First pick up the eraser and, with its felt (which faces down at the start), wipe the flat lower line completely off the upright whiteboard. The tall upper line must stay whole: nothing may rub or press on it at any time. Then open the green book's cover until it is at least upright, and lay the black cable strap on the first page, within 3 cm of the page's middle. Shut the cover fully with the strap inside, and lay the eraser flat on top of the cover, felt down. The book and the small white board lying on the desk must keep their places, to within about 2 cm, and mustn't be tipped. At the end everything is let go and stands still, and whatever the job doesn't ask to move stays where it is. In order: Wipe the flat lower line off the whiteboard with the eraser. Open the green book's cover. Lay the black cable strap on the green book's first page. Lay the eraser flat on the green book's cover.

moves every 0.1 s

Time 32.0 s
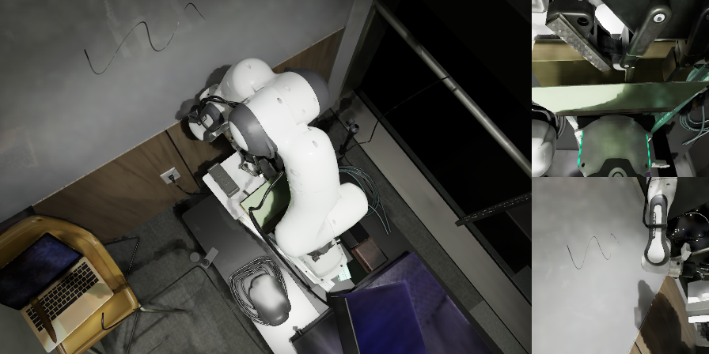C573 R507799342559546433425500434040e507668336

R529458465
R532462462
R532466461
R525476469
R525482469
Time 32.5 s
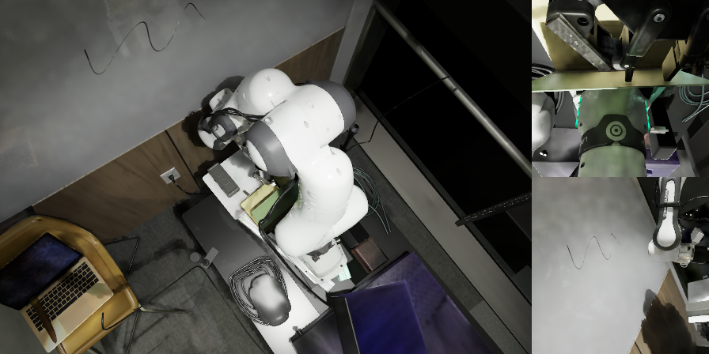C573 R517788331559545433425500434040e516658322

R525486469
R520491475
R519494477
R517497480502500502500
R515499483502500503500
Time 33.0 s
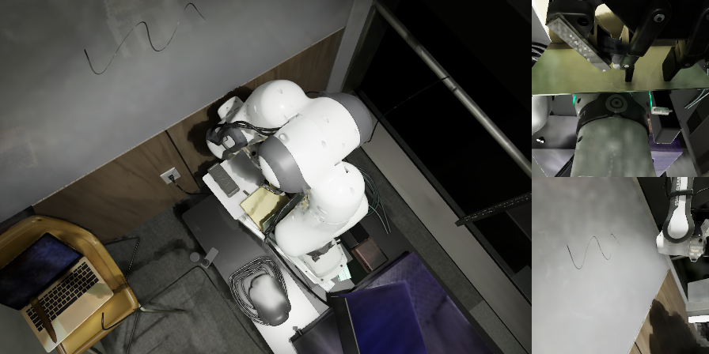C573 R524784322560544433425500434040e521654314

R513502485502500503500
R511503488503500503500
R510504490503500504500
R508505492503500504500
R507505493503500504500
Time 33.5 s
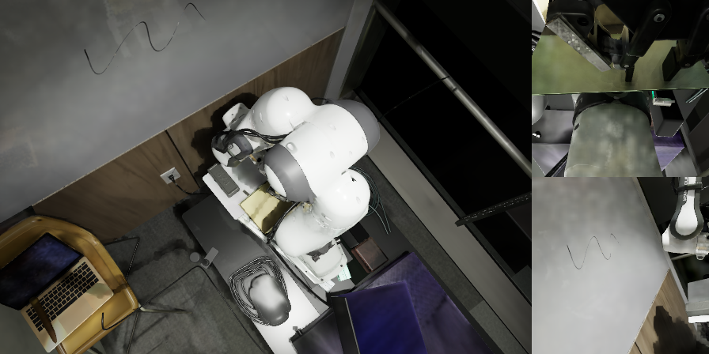C573 R528784318560544433425501434040e524653310

R507506494502500504500
R506506494502500503500
R505506496502501503500
R503505498502501504500
R501505500503501504500
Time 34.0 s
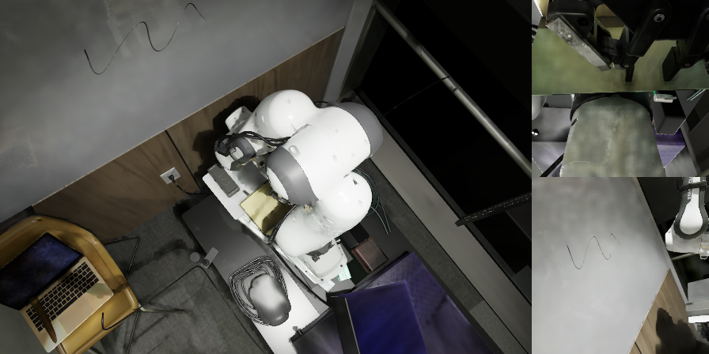C573 R530784315560544433425501433040e525653308

R500504501503501504500
R500504501503500504500
R500504501502500503500
R500503501502500503500
R500502500
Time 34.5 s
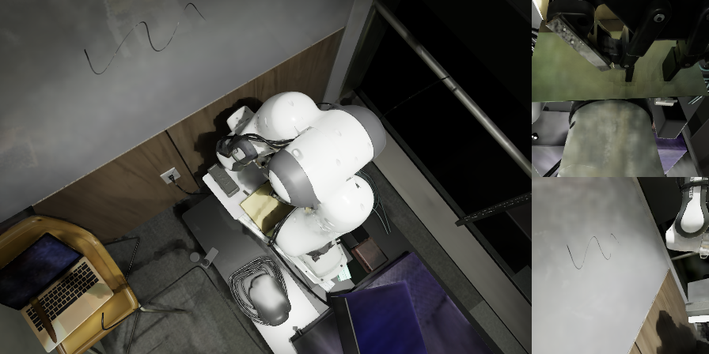C573 R530785316559547434425500434040e526652307

hold
hold
hold
hold
hold
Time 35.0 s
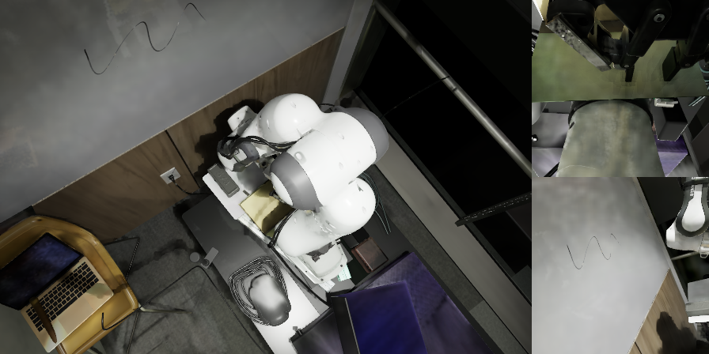C573 R530785316558548434425500434040e527652305

hold
hold
hold
hold
R499501507503508500500
R497501514506516501500
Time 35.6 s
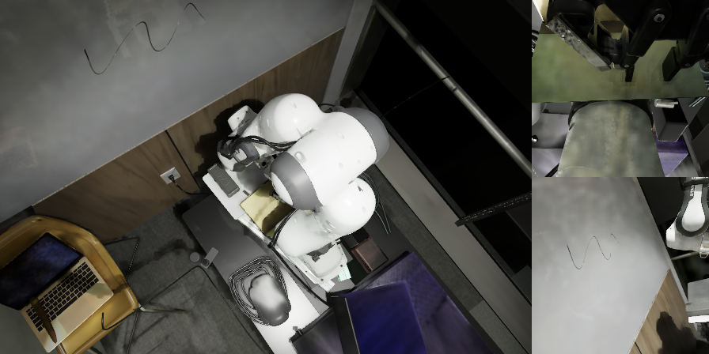C573 R530785316557549434424500435040e527652305

R496501520509522502500
R494500524510527502500
R492499525511528503500
R491499525511529503500
R490498524512529502500
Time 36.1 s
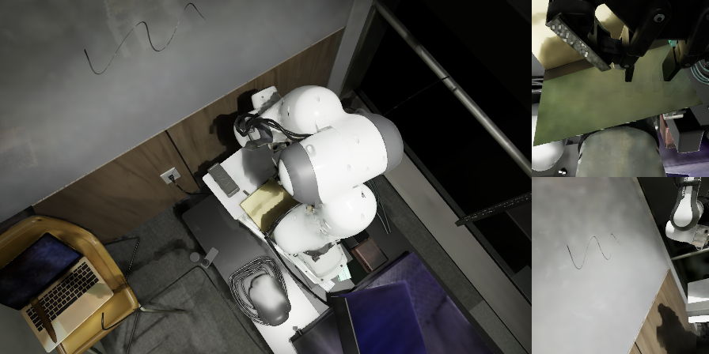C573 R530787324534559427409503460040e532651305

R490498524512529502500
R490498524512529502500
R491499524511528502500
R493500523511528501500
R494501522510528501500
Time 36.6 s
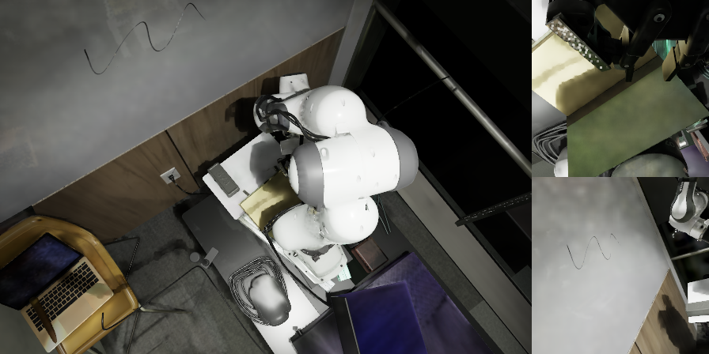C573 R528787333508570429400503491040e537651301

R496503521510527501500
R498504519509527500500
R502507517509528499500
R504509515509529499500
R508513513509529498500
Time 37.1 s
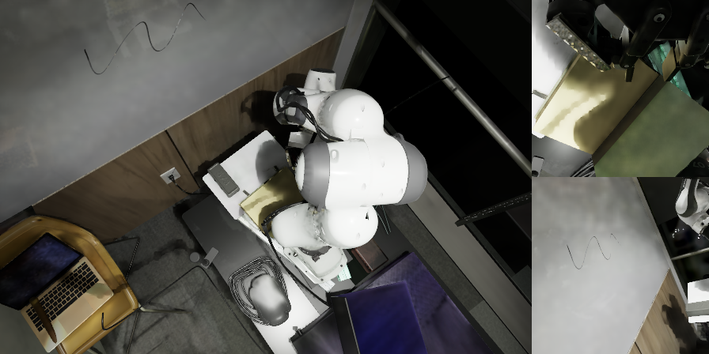C573 R530790340487578439402501522040e540651298

R511515512509530498500
R515518510509530497500
R517520509508530497500
R518521509508529496500
R517522508508529496500
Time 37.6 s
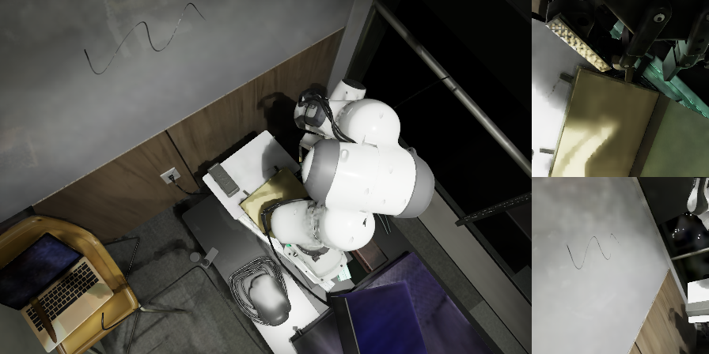C573 R537798345472585455415500553040e542651296

R514524507507528496500
R511525504506525496500
R508520502504519496500
R504519499502515496500
R502518498501512496500
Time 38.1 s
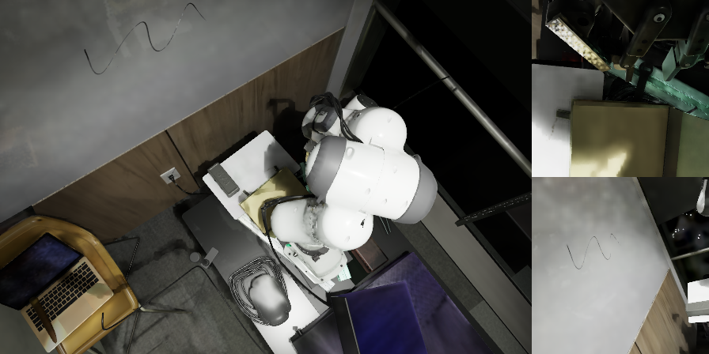C573 R540805346467590471429497570040e543651296

R501518498501510497500
R501516497500508497500
R500515497500507497500
R500514498500506497500
R499514498500506497500
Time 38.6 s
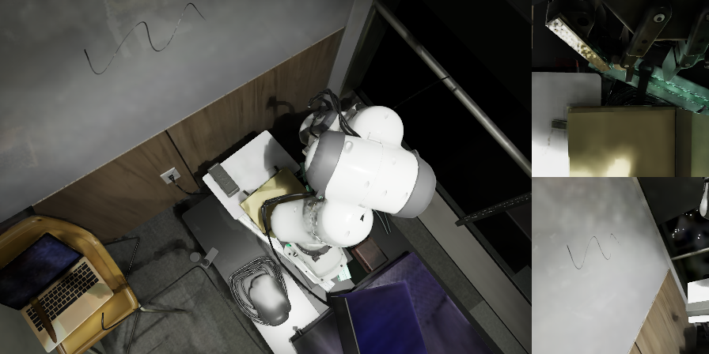C573 R540810346468592476434497575040e543651298

R499513498500506497500
R499510498499505498500
R500508499499504499500
R500505500498503499500
R501504500
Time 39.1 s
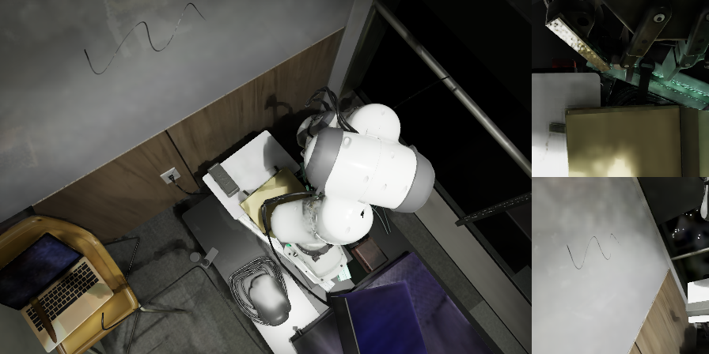C573 R539812345469592477436497576040e543651300

R501504500
R501504500
R501504500
R501503501
R501501502
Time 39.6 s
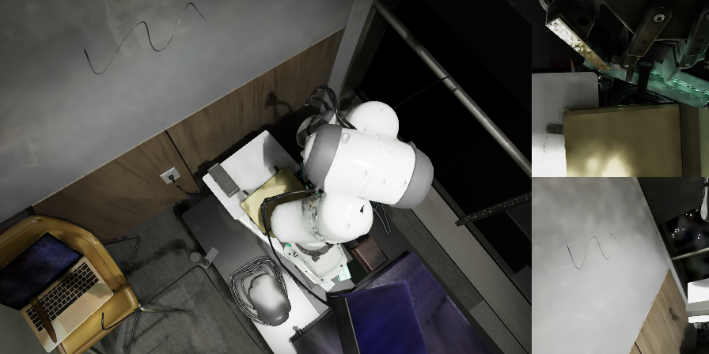C573 R540813345469592477437498578040e543651302

R501500503
R501499502
hold
hold
hold
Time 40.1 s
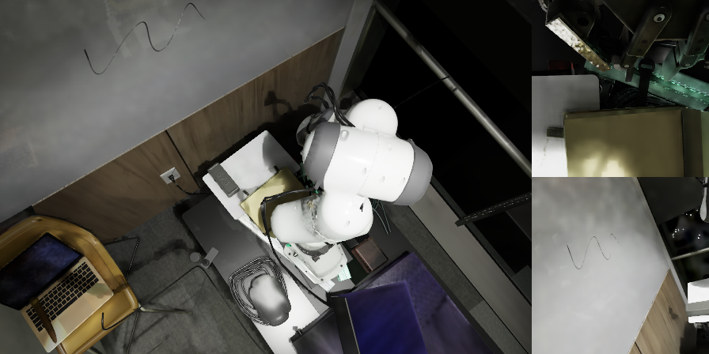C573 R540813345469592476437499578040e542652303

hold
R499503498500501501495
R498506498500502501495
R498509497
R499510497
R501510497
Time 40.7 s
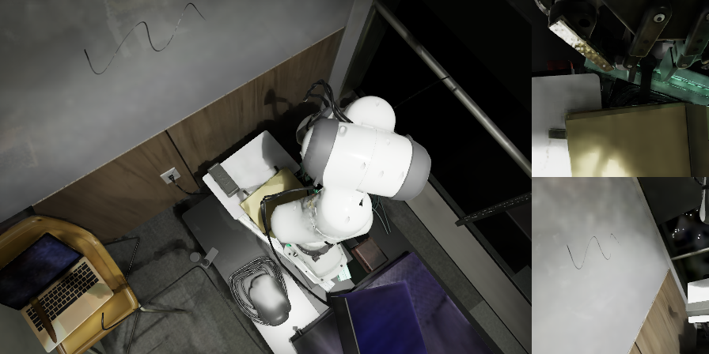C573 R539814345467592477440499580035e542652305

R502509498
R502507499
R502506500
R502506501
R502506501
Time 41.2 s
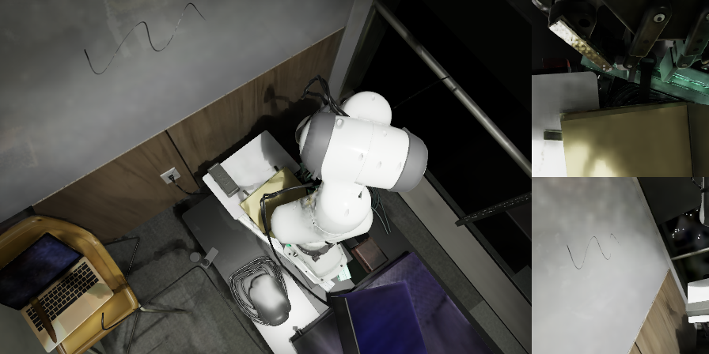C573 R539816344467592477440499580035e541652308

R502506500
R502505500
R502504500
R502504500
R503504500
R503504500
R503504500
R503504500
R503504500
R503504500
R503504500
R503504500
R503504500
R503504500
R503504500501498499465
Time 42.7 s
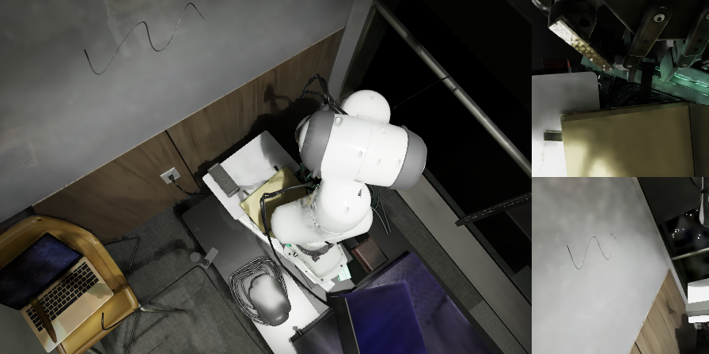C573 R539817345467592477440499580034e541652309

R503504500501498499466
R500500500500500500468
R500500500500500500478
R500500500500500500483
R500500500500500500483
R505497502500500500483
R509494505
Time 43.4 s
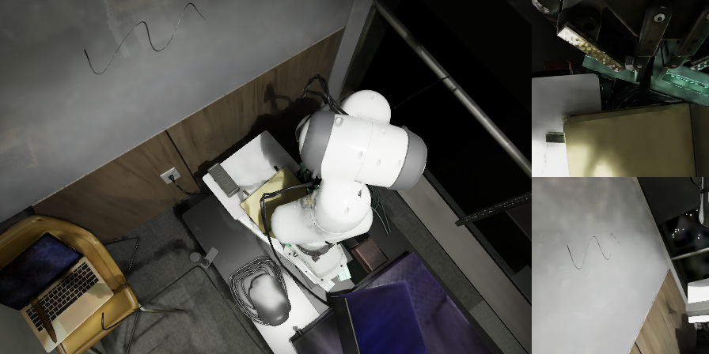C573 R539816345467592477441499581018e541652309

R516491509
R522490511
R517482508
R511476505
R500462503
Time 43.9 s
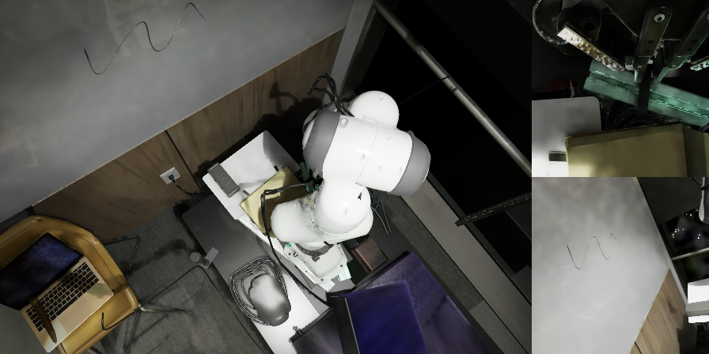C573 R545813349469592476441501580018e542652306

R492450504
R479451498498499502490
R468456492495497502490
R473470490496497502490
R470482484493495501490
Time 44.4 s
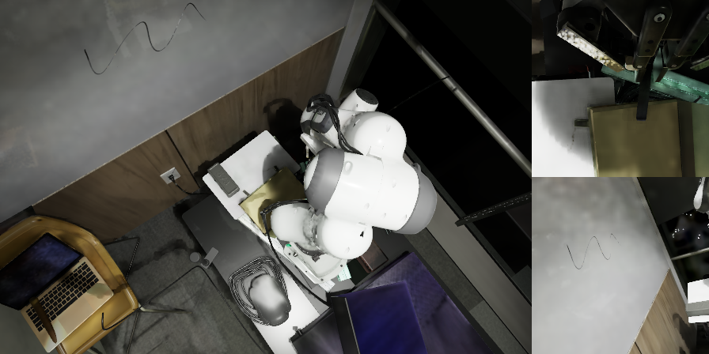C573 R537799349467590471439503579018e542651290

R467491478490494501490
R465495476489494501490
R460495476488494501490
R458496475488494502490
R461497476488495502490
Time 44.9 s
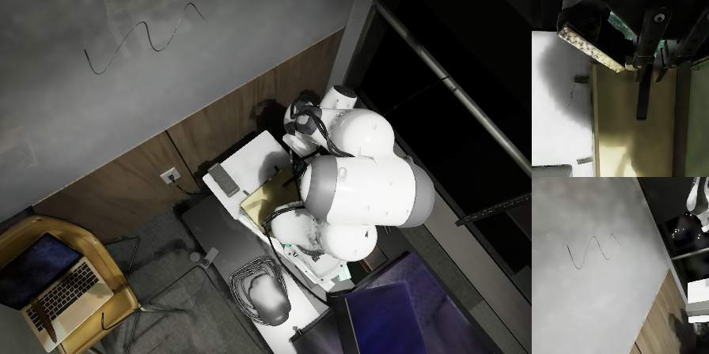C573 R524797342468585457433512574018e541651291

R461500476488495502490
R464501477488496501490
R469502480489496501490
R476505483492497501490
R482508486494498501490
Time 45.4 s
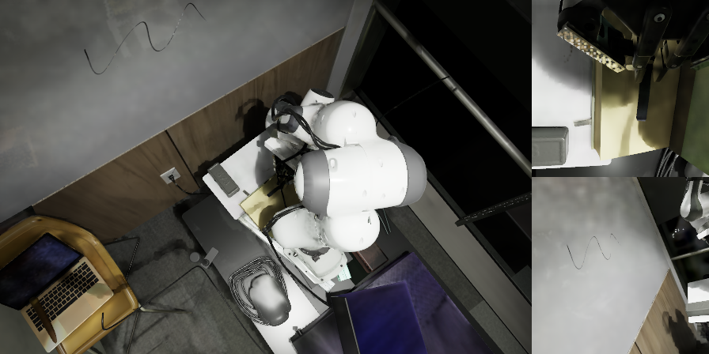C573 R511798334470579447430519568018e539651296

R486509488496499501490
R490510490
R492510493
R494510494
R495510493
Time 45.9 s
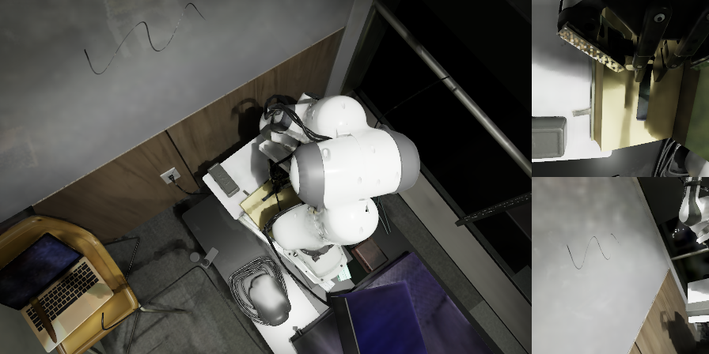C573 R508801332469577444430522568018e537651301

R495510492
R495511491
R497509492
R499507494
R500505496
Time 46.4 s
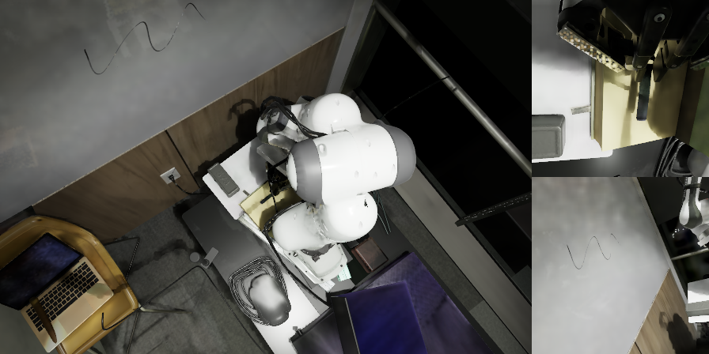C573 R506803330470577443430522568018e536651303

R500504497
R500503497
R500503497
R500502497
R500502498
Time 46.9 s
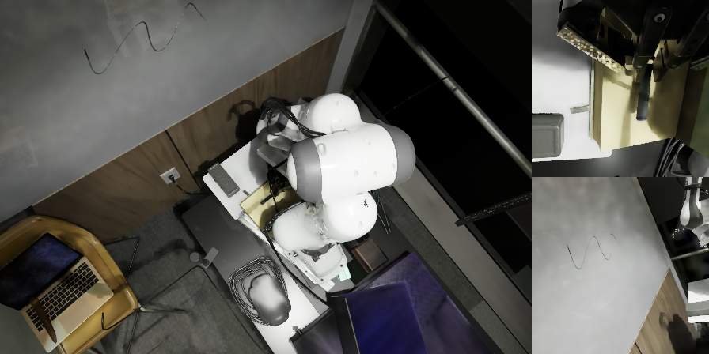C573 R506804329470577444429521567018e535651303

hold
hold
hold
hold
R500499500500500500514
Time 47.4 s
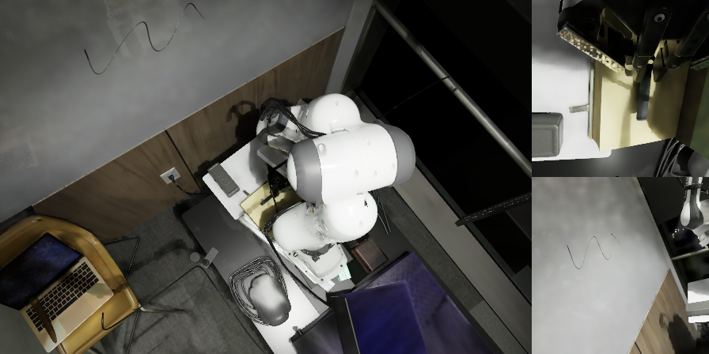C573 R506804329470577444429521567018e536651303

R500498500500500500511
R501489500500500500511
R502480500
R518463498497502496500
R534449495495504493500
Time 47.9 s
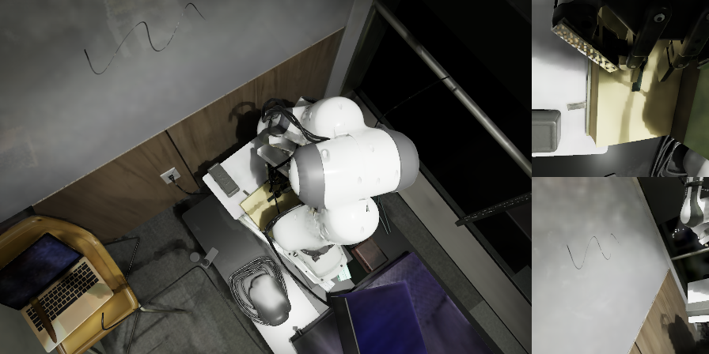C573 R508800328471576442428523566028e537651298

R547439496494506490509
R554435496494508489509
R556438494495508488510
R557443491495507488500
R551458487496505490500
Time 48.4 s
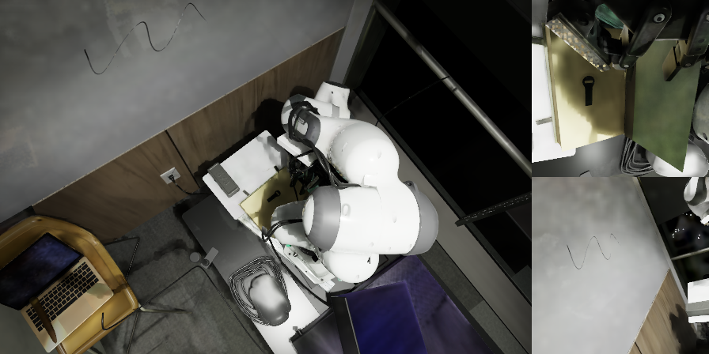C573 R525781326474574438435534568040e542653277

R545470484497504492500
R537485482498503494500
R532494481498502495500
R525504483498501496500
R519509484498500497500
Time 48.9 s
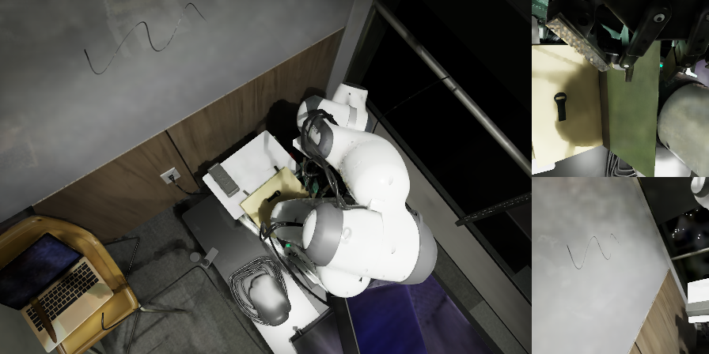C573 R536778322475574438438538569040e541655269

R515511487
R512509492
R512509494
R512509496
R513509496
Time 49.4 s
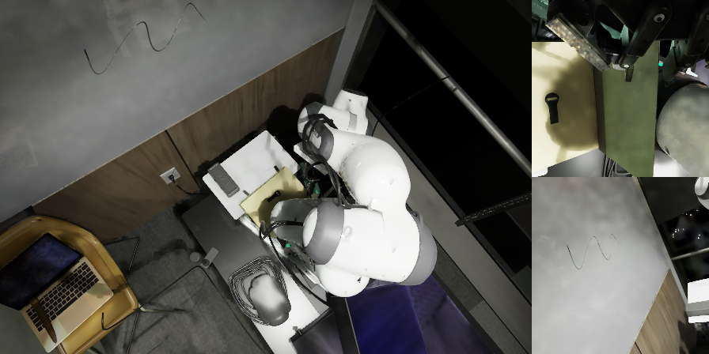C573 R537782319476574438438538569040e541655269

R513510496
R513510495
R513509495
R512506496
R512503497
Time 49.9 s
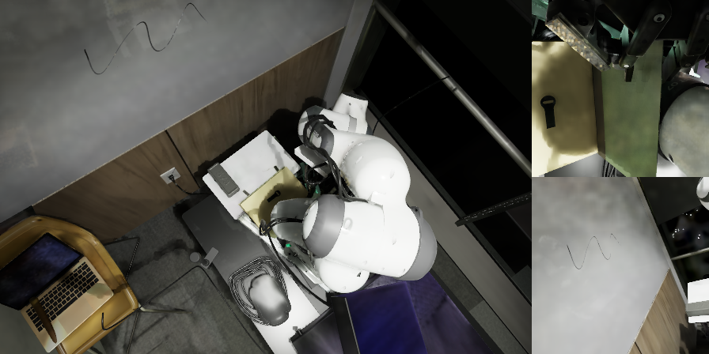C573 R537785318476574438438538569040e541654272

R511501498
R511501499
R511500499
R511500498
R509500499
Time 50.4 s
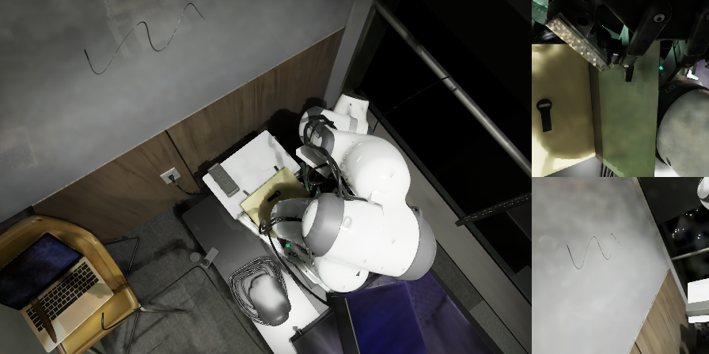C573 R539785318477574437439539569040e541654272

R506500500
R503499500
hold
hold
hold
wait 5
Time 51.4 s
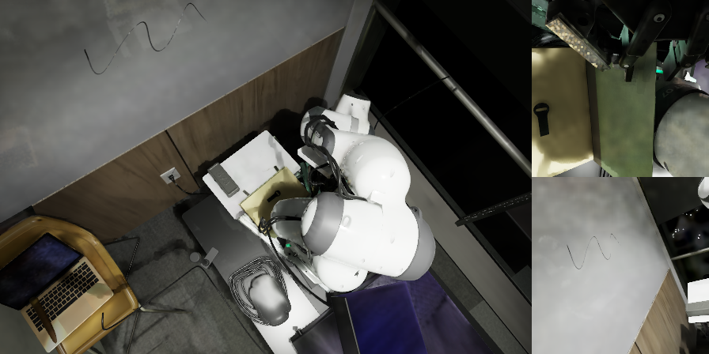C573 R540785318477575437439539569040e541654273

hold
R490498511500500498500
R480497522500499496500
R478497524499499496500
R473498528499497490493
R472500530498496484493
R469503532498494479488
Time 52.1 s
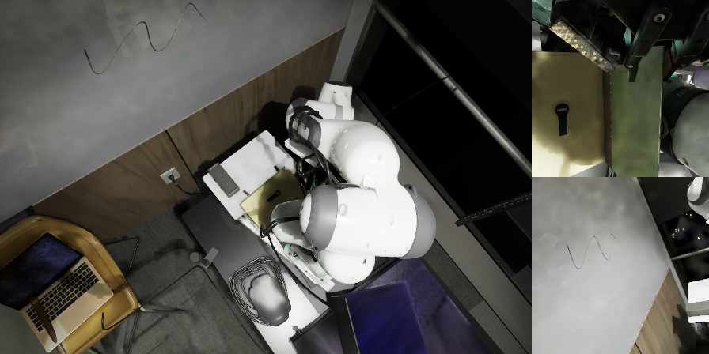C573 R534783326488576436439545566032e540652279

R468505532497493476494
R468509531497492475490
R469512530496492475500
R470518530496491475494
R472523531496490475500
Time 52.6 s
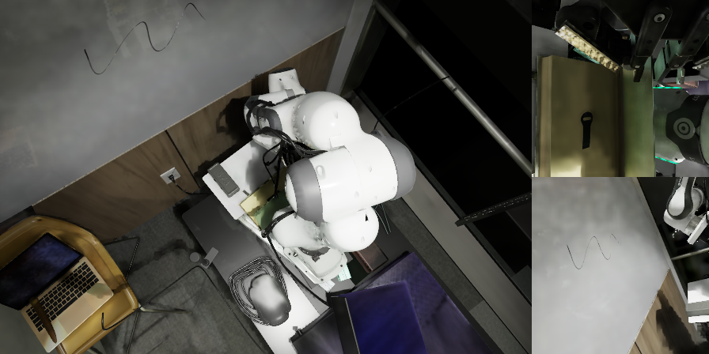C573 R524785337519574435448564557021e533651298

R474530531497488476500
R476536529497487477500
R482529521498491483500
R484529518499495489500
R486526516500498493500
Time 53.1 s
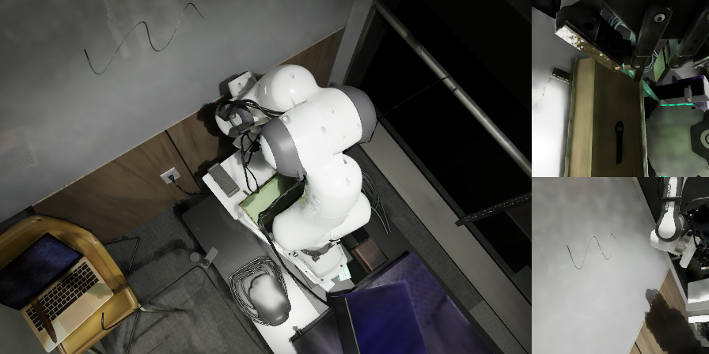C573 R518795345543565437455576547021e523656321

R489519513501500496500
R489516512502500497500
R488514511502500497500
R489511509502500498500
R488507509502500498500
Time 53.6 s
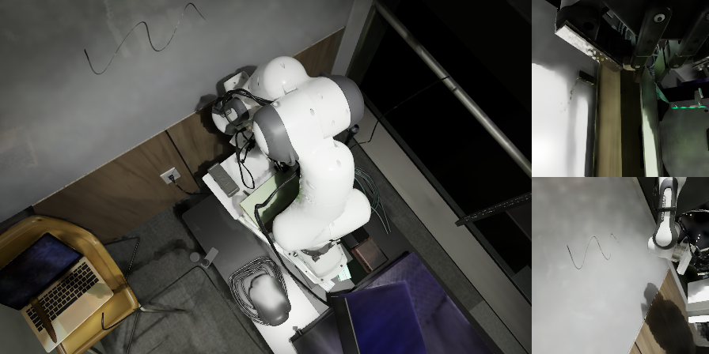C573 R515800349545563437456577546021e519660329

R488505508502500498500
R488502508502501498500
R489501507502501498500
R489500506502501498500
R489499505
